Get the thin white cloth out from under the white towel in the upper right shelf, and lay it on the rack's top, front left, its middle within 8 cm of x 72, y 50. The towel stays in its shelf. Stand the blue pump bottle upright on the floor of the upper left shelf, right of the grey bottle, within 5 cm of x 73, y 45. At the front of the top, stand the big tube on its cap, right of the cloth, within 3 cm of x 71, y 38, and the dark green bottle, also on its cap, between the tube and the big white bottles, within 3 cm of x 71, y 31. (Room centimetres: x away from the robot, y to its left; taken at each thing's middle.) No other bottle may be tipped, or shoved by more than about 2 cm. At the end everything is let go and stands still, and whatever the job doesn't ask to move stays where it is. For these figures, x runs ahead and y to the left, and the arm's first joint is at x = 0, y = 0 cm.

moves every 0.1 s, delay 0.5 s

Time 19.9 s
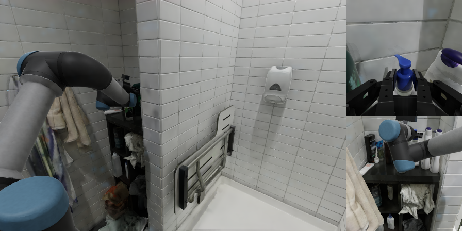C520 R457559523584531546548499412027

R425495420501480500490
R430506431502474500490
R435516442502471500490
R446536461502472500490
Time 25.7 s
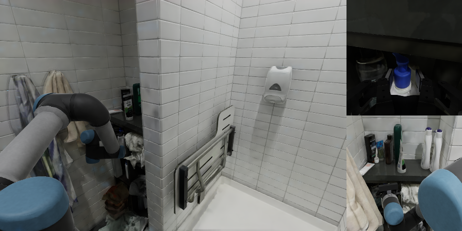C520 R408633526537531588592500461039

R533552429502509499527
R542564429501510500527
R546567432501510500512
R547567435500510500500
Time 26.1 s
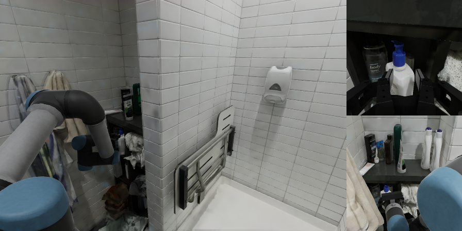C520 R404634510539528588592499460039

R540557446500509500500
R533547456500507500500
R522531470500505500500
R514519481500503500500
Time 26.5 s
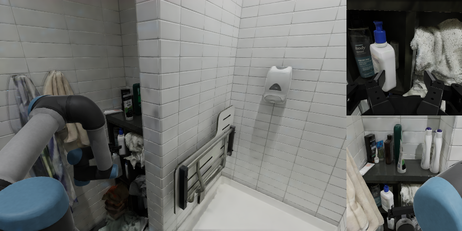C520 R411645493545526586589500454066

R508510490
R504505495
R502502498
R501501499
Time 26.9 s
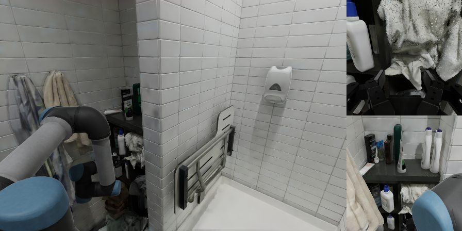C520 R421659480551526582585500448065

hold
hold
hold
hold
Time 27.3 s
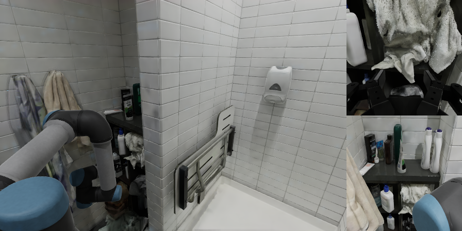C520 R423663476552526581584500446065

R505504507
R510508515
R517514526
R523518536
R526519541
R528519543
R525516539
R522514535
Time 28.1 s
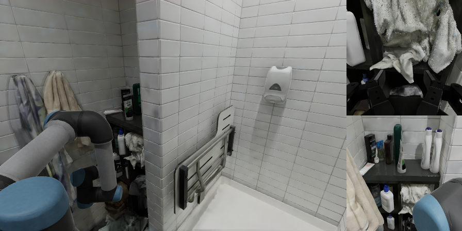C520 R424664477553526581584500446065

R516510525
R510507517
R505504510500500500460
R502502506500500500460
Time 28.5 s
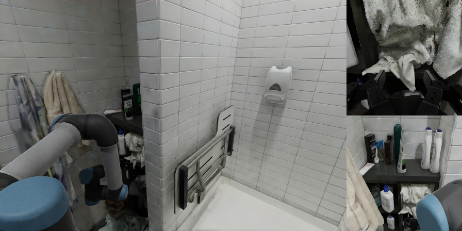C520 R430668486553526581584500446065

R501501503500500500460
R500501502
R500501501500499500460
R498499499499500500460
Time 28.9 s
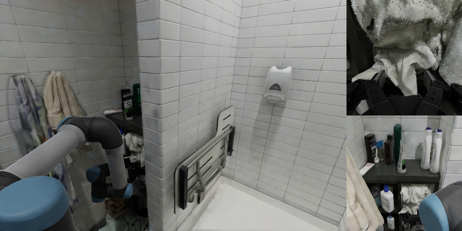C520 R435671493553526581584500445065

R498499500499500500460
R499499500499500500460
R493499493499500500460
R488499486
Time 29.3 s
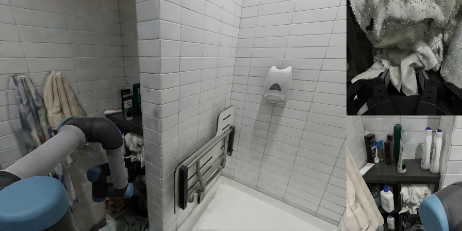C520 R435671494553526581584500445049

R481498477
R476498471500499500460
R469497461500499500463
R463495454500499500469
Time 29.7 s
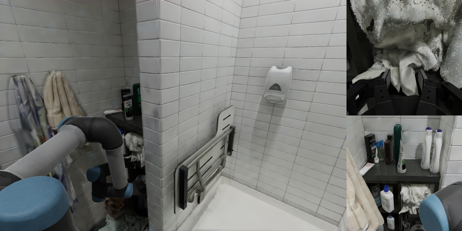C520 R435670493553526581584500445046

R458493449500500500473
R455491445501500500473
R458484452501500500473
R462477460
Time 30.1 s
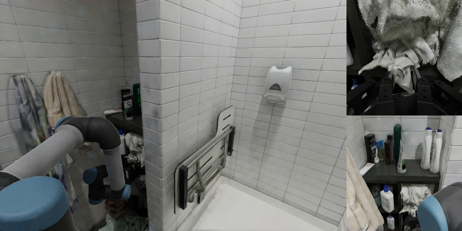C520 R431671488553526581584500445029

R468460477501499500490
R473446490500498500490
R476426502
R477412510500497501490
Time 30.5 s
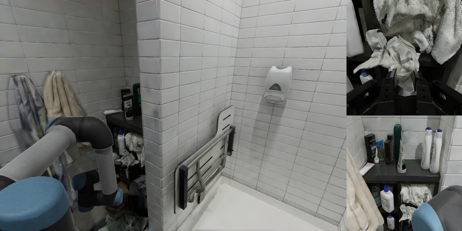C520 R422671476553527581584499446026

R478401515500497501490
R479394517499496501490
R481389518499496501490
R483385518499496501490
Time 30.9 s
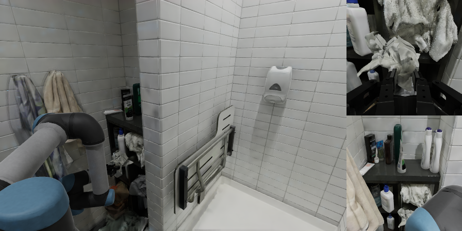C520 R415663469552527581584499446026

R485383518499496502490
R486382518499496502490
R487381518499496502490
R487381519499496501490
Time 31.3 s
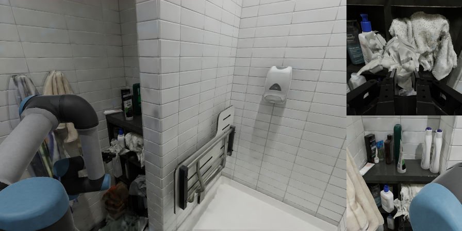C520 R410642472550528582585499448026

R486384524499497501490
R485387529
R484398535
R484407539
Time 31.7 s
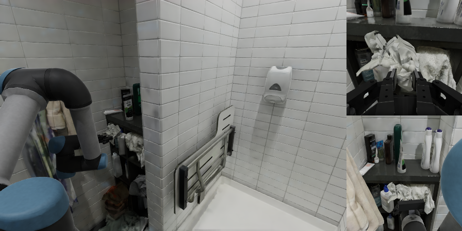C520 R406615477548529583587499450026

R485425536
R487439531
R491458521
R494472512
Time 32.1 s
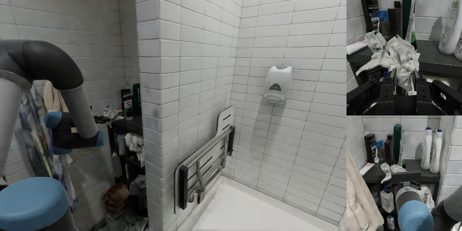C520 R404588483546531583588499452026

R496482506
R497488502
R497491501
R498493500
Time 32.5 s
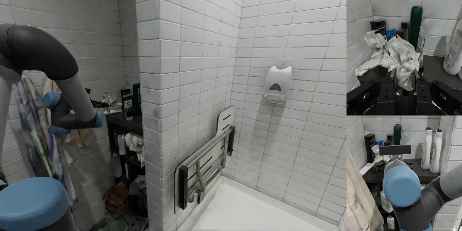C520 R400570492545531584588499453026

R498494500
R499496499
R499497499
hold
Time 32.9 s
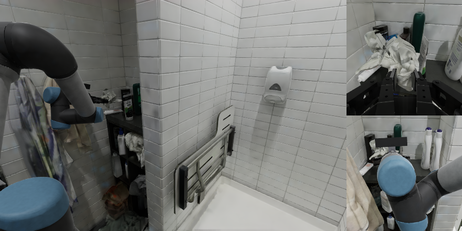C520 R400566494545531584588499453026

hold
hold
R500502500
R501502500
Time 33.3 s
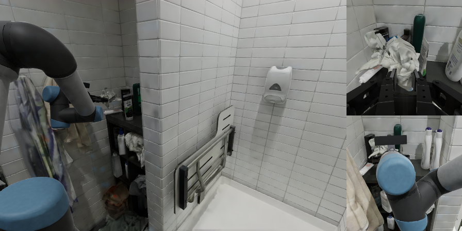C520 R399565494545531584588500453026

R501502500
R500502500
R500502500
R500502500
R500502500
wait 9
R505500509
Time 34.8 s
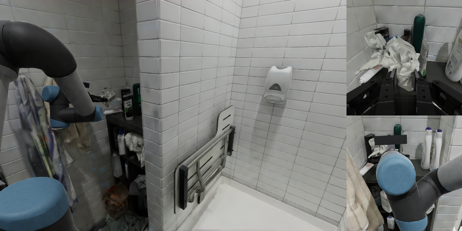C520 R399565494545531584588500453026

R509501517
R517503534500499500490
R525504549
R530508560
R533512566
R530522560500499500490
R527531552
R519541537
R513548525
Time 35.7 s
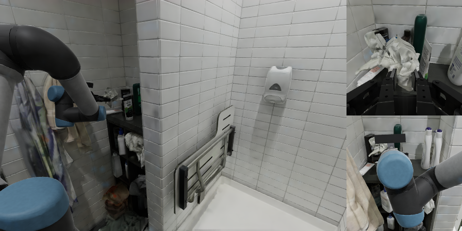C520 R402565501545531584588500453026

R508552514
R505555508
R503550504
R502544502
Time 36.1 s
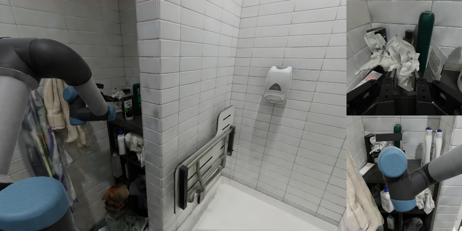C520 R409570515544531584589500454026

R501531502
R501519501
R500510502500499500525
R500504501500499500525
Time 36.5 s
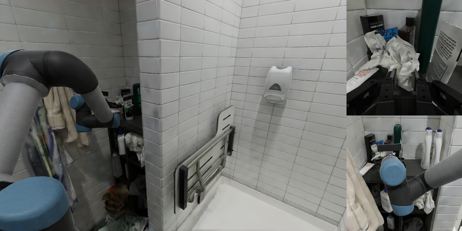C520 R411583519544531584589500454026

R500502502500499500525
R501501501500499500525
R501501501500500500519
hold
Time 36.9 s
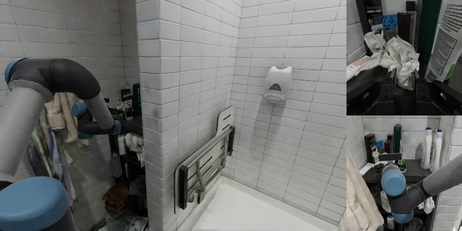C520 R412591519544531584589500454026

hold
hold
hold
hold
